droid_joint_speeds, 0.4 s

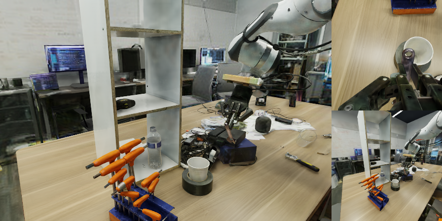R joints -23 26 -9 -96 31 94 36, 539 -181 260, -10 60 -79, 98 20 3, 16. Camera 90 445 543, 78 -56 -29, -59 -81 0

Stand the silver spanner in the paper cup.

[-0.01, 0.04, 0.07, 0.06, 0.19, -0.17, 0.13, 1.00]
